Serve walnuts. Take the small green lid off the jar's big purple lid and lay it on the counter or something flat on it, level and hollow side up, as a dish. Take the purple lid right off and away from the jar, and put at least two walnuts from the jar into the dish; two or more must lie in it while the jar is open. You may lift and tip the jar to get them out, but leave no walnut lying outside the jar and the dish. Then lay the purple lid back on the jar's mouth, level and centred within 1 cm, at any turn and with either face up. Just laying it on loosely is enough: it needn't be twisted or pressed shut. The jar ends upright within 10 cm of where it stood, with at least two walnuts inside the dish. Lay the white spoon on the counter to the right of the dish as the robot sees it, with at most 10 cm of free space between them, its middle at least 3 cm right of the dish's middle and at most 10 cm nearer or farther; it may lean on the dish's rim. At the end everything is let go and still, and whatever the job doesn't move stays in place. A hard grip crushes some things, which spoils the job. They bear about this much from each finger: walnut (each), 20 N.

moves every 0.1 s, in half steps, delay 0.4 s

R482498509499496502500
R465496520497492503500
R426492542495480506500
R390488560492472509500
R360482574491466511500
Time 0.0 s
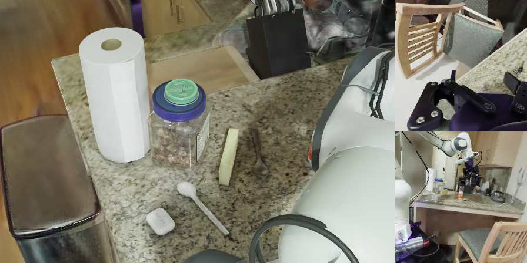C545 R612663394536593511417526550086e518602288

R348476579490462512500
R344474584490458512500
R346474585488458514500
R349476588488458514500
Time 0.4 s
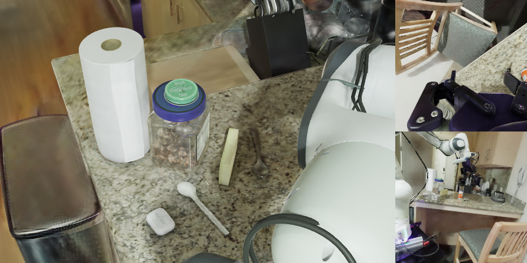C545 R604663399534593512414526544086e518602289

R351478592487458515500
R351480594487458515500
R351480594487458515500
R350480596487458515500
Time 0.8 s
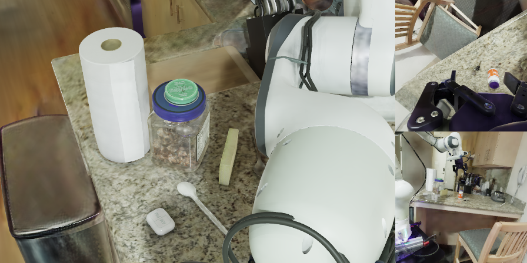C545 R577660412526596514405522523086e518602290

R348478597487456515500
R350478599487456515500
R349476600487456515500
R351476600487458515500
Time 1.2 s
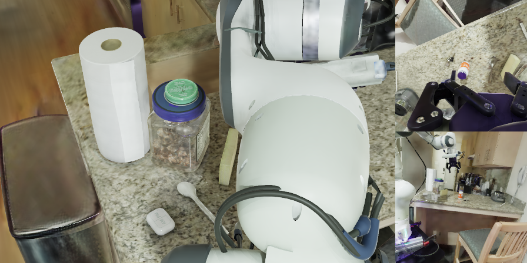C545 R553658425517598514401517501086e519602298

R353476601487458515500
R369478591488464514500
R385480584488468514500
R415482567491474511500
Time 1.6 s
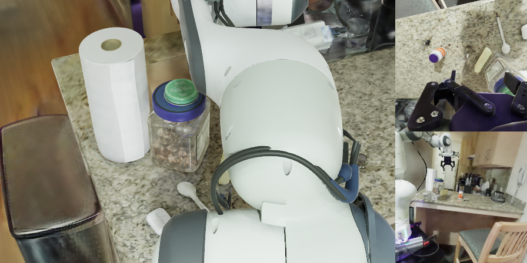C545 R532656436509599512402511482086e520603309

R437484554492480509500
R464486537495486506500
R482486522496492505500
R494486513497494503500
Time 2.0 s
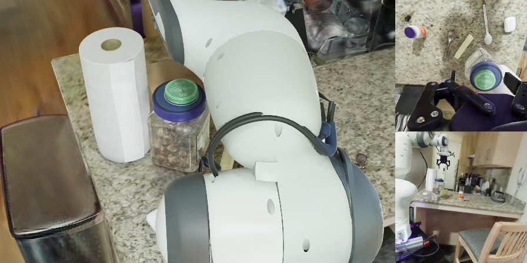C545 R509654449502600507407504463086e520607326

R498486506
R497488503
R496490502
R497494503
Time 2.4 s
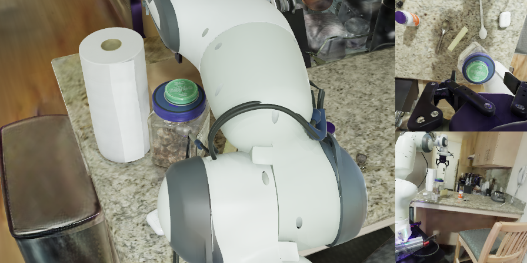C545 R504654454499600505410501457086e519611335

R497498503
hold
hold
hold
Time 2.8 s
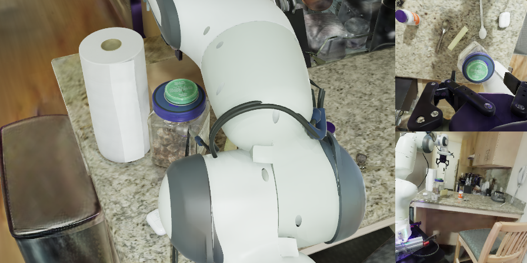C545 R504653454498600504410500456086e520612336

hold
hold
hold
hold
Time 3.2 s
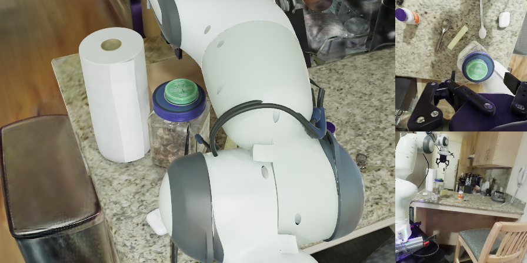C545 R503653455498600504410500456086e520612337

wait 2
R501504496509498508500
R504508495518494513500
R512520492536488525500
R522530480550484534500
R531540463559482542500
R541548448563484543500
R544560438566484542500
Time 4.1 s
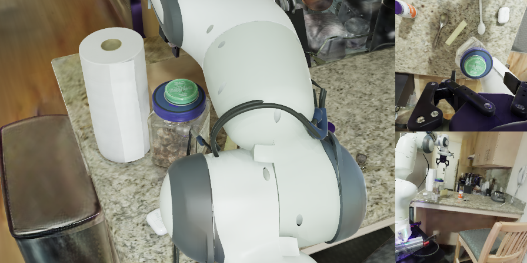C545 R501653457492599509412497453086e520611334

R543568437569486542500
R542568441571486543500
R538564445571488543500
R529568456571490543500
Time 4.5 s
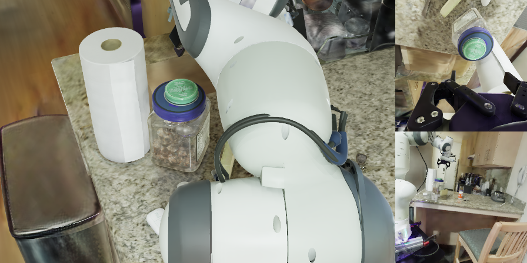C545 R501653460468590531419491442086e521605320

R521574468569492545500
R509584479561496543500
R502588488554498542500
R500580497538500532500
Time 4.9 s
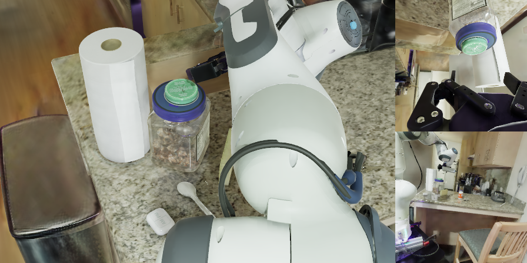C545 R504660456441562552429491430086e520602306

R497570503528502523500
R499546502515502513500
R500526497509502505500
R502514491
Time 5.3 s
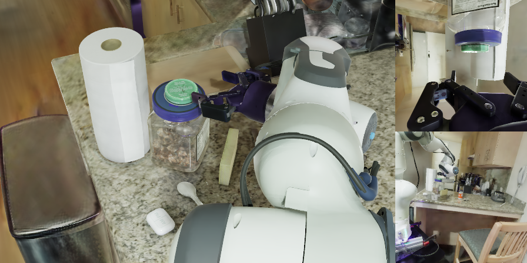C545 R505671453427521565434498425086e524603309

R503508490
R505508491
R506508490
R503510490
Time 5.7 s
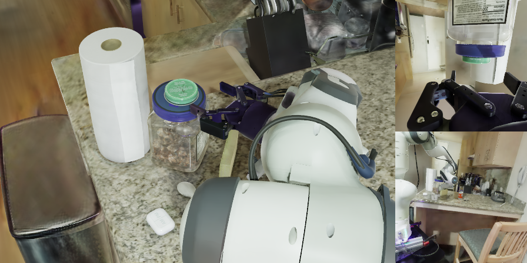C545 R504677455425509566434500425086e525604316

R502508488
R499506492
R498502493
R499498494
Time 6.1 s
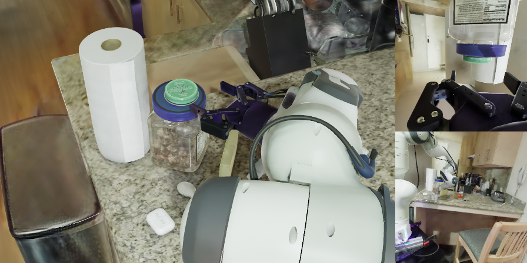C545 R505677455426508566433500425086e525604316

R500496497
R501496498
hold
hold
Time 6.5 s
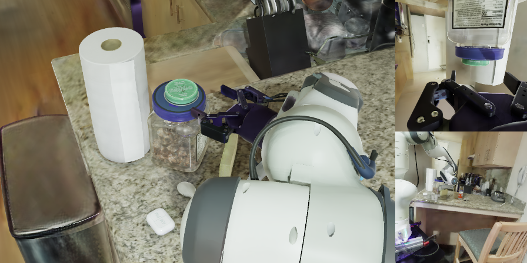C545 R505678454426509567433500426086e525604316

hold
hold
hold
R486506517
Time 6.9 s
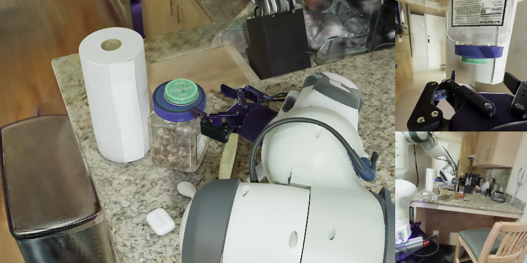C545 R505678453426508567433500426086e525604315

R469508531
R448512550
R432518569
R436520574
R443524575
R466520560
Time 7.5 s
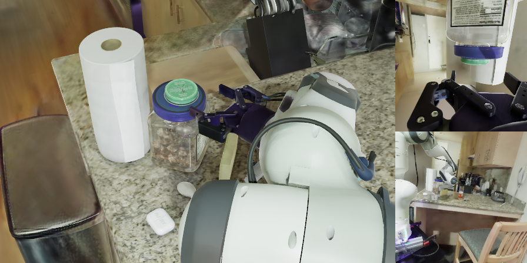C545 R503678454426508567433500426086e525604316

R484516544
R496510533
R501508527
R501506524
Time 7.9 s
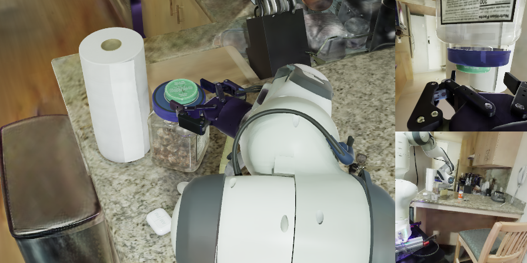C545 R493679460426509567433500426086e523605320

R499506523
R499506520
R498506514
R501504508
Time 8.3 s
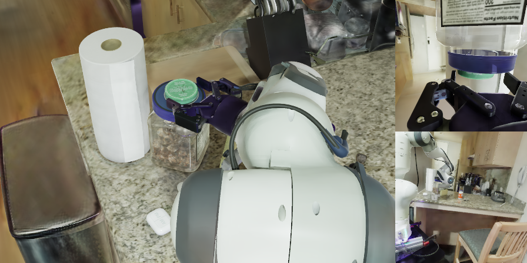C545 R492680462426509567433500426086e523606323

R502500504
hold
R501496496
R499498494
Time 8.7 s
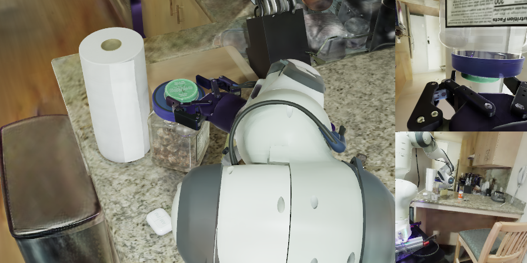C545 R492681465426509567433500426086e523607325

R499498494
R499498494
R499498494
R499498494
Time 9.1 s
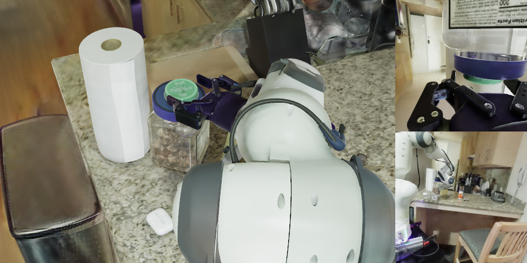C545 R492681466426509567433500426086e524607326

R499498494
R499498494
R494496498
R487494500
R489494501
R492494501
R497494500
R499496502
R500496503
R500496503
hold
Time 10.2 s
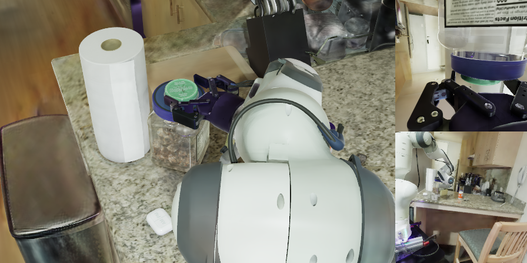C545 R491681466426509566433500425086e523607326

hold
hold
hold
hold
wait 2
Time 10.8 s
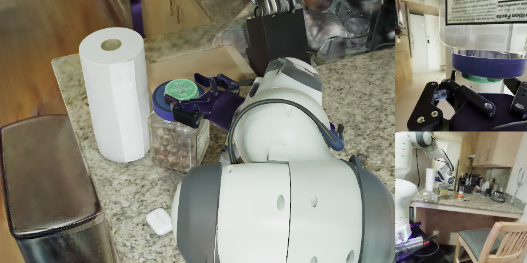C545 R491680466426509567433500426086e523607325

R500500500499500502460
R502500501499500502460
R500500500499500502460
R500500500499500502460
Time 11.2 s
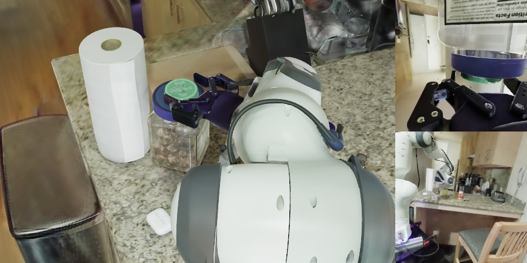C545 R490680466426509567433500426086e523607325

R500500500499500502460
R500500500499500502460
R500500500499500502460
hold
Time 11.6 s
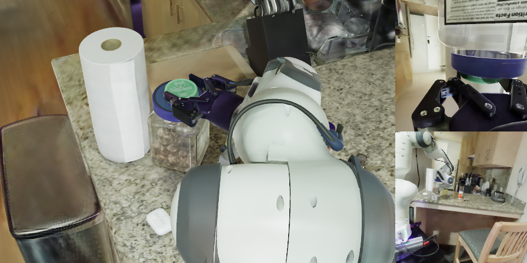C545 R490680466426509567433500426070e523607325

hold
hold
hold
R508482494493500499490
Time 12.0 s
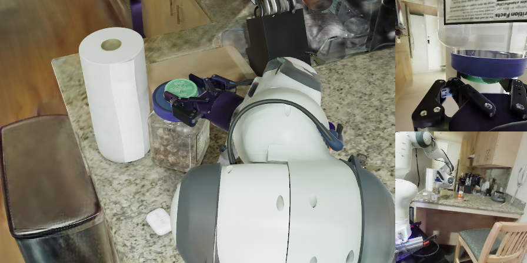C545 R490680466426509567433500426070e523607325

R516464487486502501490
R519436471465504510490
R517416454446508520490
R492430444427514538490
R468454439414518553490
